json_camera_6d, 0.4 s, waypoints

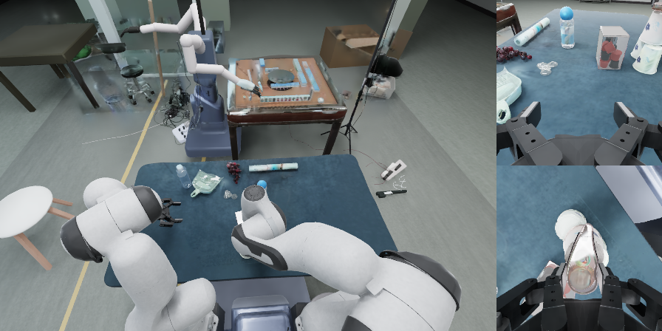R 22 294 949, 1 63 77, -59 63 -51, 36. L -337 230 1087, 86 10 51, 28 75 -61, 85. Camera 1117, -2 -63 -78
{"right": {"position": [0.022, 0.294, 0.949], "rotation": [0.808, 0.451, -0.380, -0.590, 0.628, -0.508], "gripper": 0.036}, "left": {"position": [-0.337, 0.230, 1.087], "rotation": [0.438, -0.659, -0.612, 0.276, 0.746, -0.606], "gripper": 0.085}}

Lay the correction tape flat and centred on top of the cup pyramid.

{"right": {"position": [0.020, 0.300, 0.954], "rotation": [0.807, 0.452, -0.379, -0.590, 0.628, -0.507], "gripper": 0.000}, "left": {"position": [-0.336, 0.230, 1.086], "rotation": [0.440, -0.657, -0.612, 0.276, 0.747, -0.604], "gripper": 0.085}}
